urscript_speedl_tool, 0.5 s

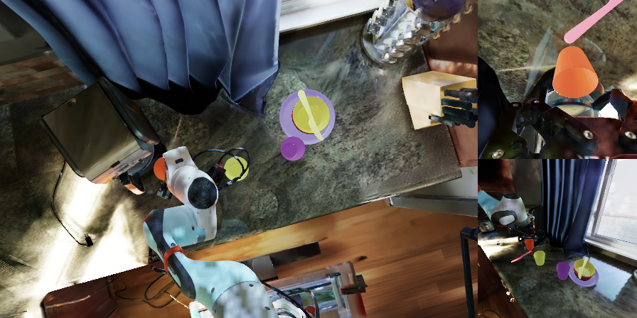R -207 1179 50, -38 90 19, -44 0 -90, 88. Camera 1300, 0 100 7, 100 0 0

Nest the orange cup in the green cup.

speedl(in_tool([-0.005, -0.001, 0.081, 0.05, 0.00, 0.11]), a=5)
rq_move(1)
